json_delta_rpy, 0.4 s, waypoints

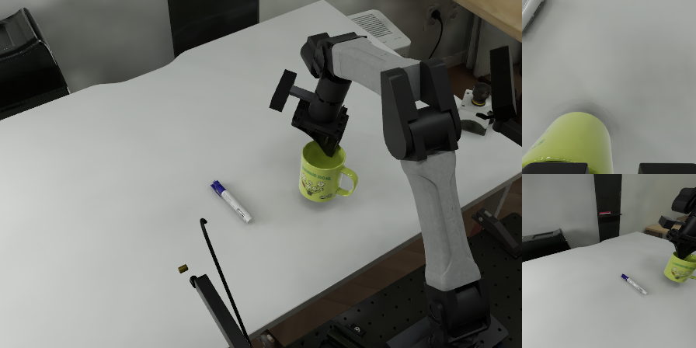R 439 -94 106, 17 12 -98, 64 -77 1, 6. Camera -238 510 994, 58 -37 -73, -54 -84 0

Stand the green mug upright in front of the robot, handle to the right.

{"arm": {"position": {"x": -19.2, "y": 24.5, "z": -8.0}, "rotation": {"roll": 0.6, "pitch": 1.9, "yaw": 24.3}, "grip": 0.00}}
